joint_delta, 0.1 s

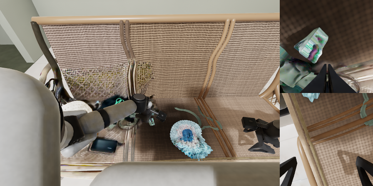R joints 1 99 -28 -107 18 -4 -42, 346 -417 114, 8 29 -95, 96 -28 0, 89. L joints -27 19 -56 -83 -50 24 -73, 487 40 48, -1 0 -100, -92 40 1, 2. Torso joints 256. Base. Camera 64 57 697, 70 1 -71, 1 -100 -1

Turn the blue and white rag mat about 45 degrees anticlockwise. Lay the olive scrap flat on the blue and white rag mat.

R500500500500500500500501 L504494502513496496506501 B500500500
